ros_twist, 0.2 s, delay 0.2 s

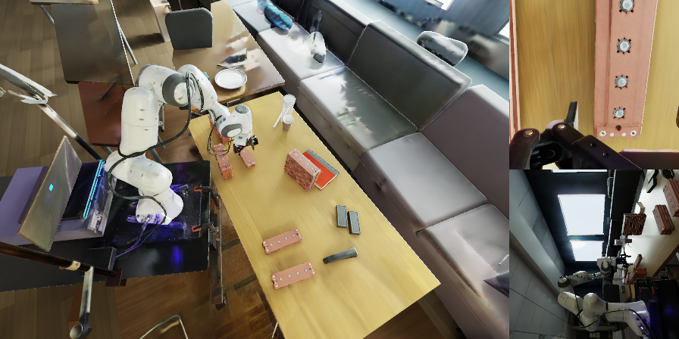R 415 338 80, 3 0 -100, 93 36 3, 89. Camera 379 -481 1173, 6 53 -84, 100 -10 1

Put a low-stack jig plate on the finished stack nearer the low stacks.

twist: {linear: {x: -0.004, y: 0.028, z: -0.009}, angular: {x: 0.00, y: -0.03, z: -0.01}}
gripper: {position: 0.089}
